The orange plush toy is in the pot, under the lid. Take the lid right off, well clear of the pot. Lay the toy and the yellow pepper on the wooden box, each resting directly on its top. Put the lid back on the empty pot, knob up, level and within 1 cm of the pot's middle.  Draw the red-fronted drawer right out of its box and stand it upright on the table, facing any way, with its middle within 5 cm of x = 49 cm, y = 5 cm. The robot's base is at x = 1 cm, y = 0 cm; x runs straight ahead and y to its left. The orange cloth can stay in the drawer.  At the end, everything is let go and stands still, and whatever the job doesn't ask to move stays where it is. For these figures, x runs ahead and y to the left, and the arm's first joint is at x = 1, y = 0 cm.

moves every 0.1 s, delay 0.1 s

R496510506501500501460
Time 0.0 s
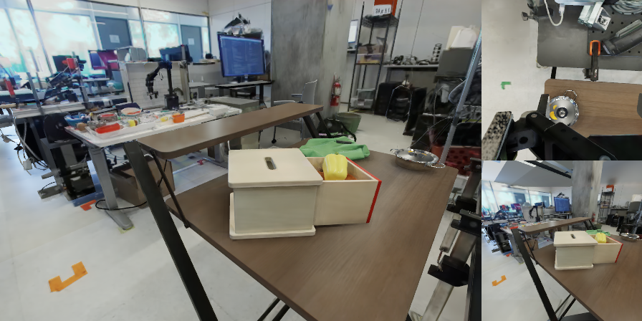C523 R630492377519597486434503425089e666386284

R493519513502501502460
R489531520502502503460
R486539524502502504461
R486543527502503504470
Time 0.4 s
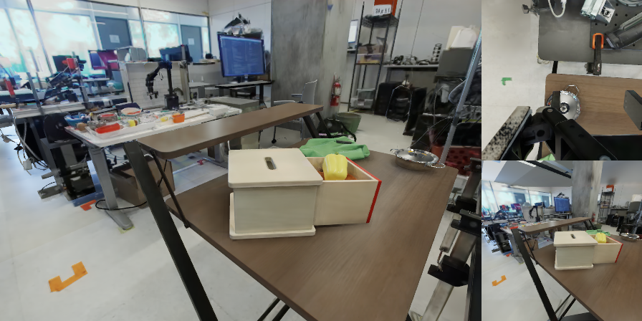C523 R628496380518598488433503425063e664386287

R486545527503503504479
R486544527503503505488
R486543527503503505500
R487543526503503505500
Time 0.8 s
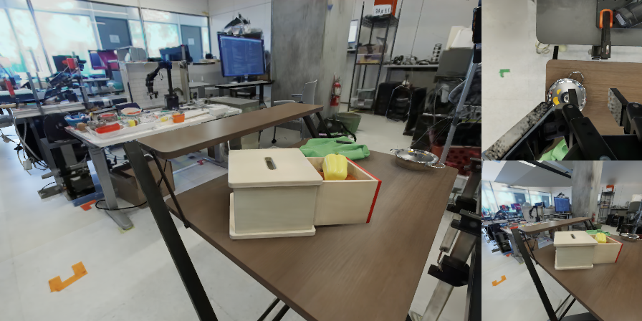C523 R624509387514599490432503427038e658387296

R489544526503503505500
R489544526504503505500
R491546525503502505500
R492547524503501505500
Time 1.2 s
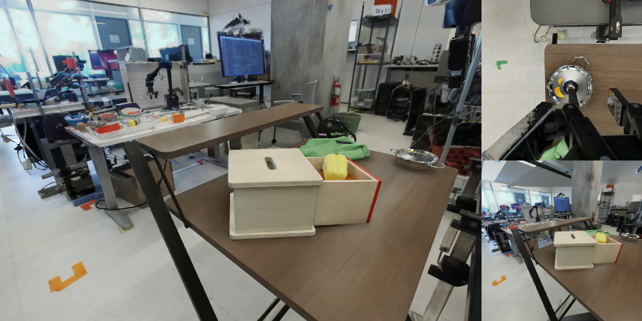C523 R620522393509599494429502430038e652390305

R493547523503501505500
R495546520503501504500
R496542516503501504500
R496536513502500503500
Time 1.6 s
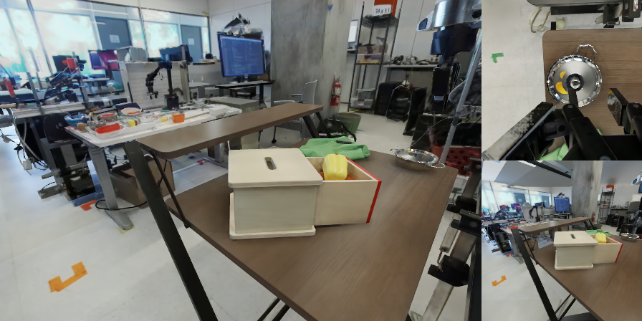C523 R618536397505600496427501432038e646394314

R496530511502500503500
R496524510502500503500
R496515509502499503500
R497512507
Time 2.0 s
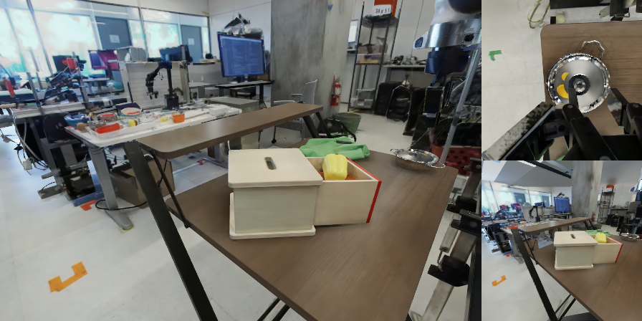C523 R618545398503600498426501433038e643398320

R498510507
R498509506501500502500
R498510506
R498511506501500502500
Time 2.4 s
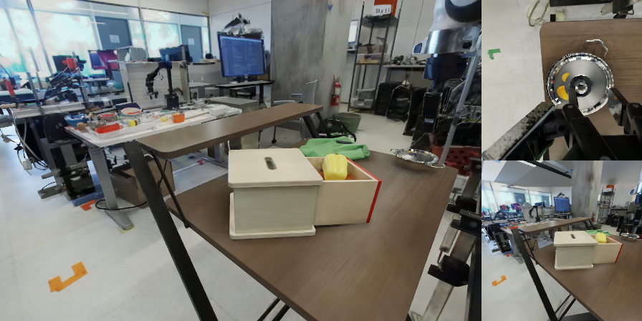C523 R618548399503600498426501433038e642399322

R498511506502499503500
R498510505502499503500
R498507505
R499504504
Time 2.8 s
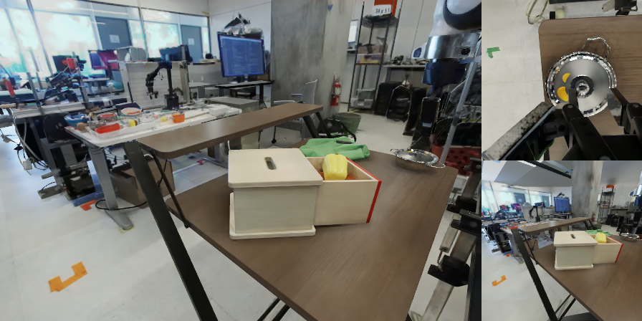C523 R618551399501600499426501433038e641401324

R498501503
R498500503
R498500503
R499500503
